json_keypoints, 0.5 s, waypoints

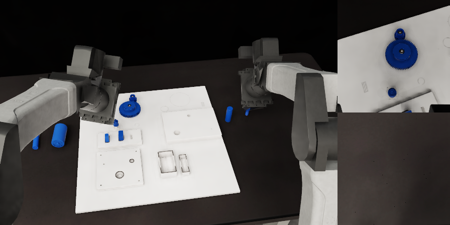R 505 -321 44, 63 -8 -77, -13 -99 0, 10. L 471 68 90, 61 -23 -76, -36 -93 -1, 26. Camera -121 10 706, 69 -12 -71, -16 -99 0
{"right": {"points": [429.4, -311.4, 136.6, 506.9, -306.5, 43.9, 502.9, -336.0, 43.8]}, "left": {"points": [398.3, 96.2, 180.7, 463.2, 46.9, 89.7, 479.8, 89.6, 90.0]}}

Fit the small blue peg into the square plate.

{"right": {"points": [421.5, -294.0, 188.8, 497.2, -288.5, 95.4, 496.2, -308.5, 95.5]}, "left": {"points": [385.1, 142.2, 169.4, 454.9, 101.5, 77.8, 466.2, 145.7, 78.2]}}
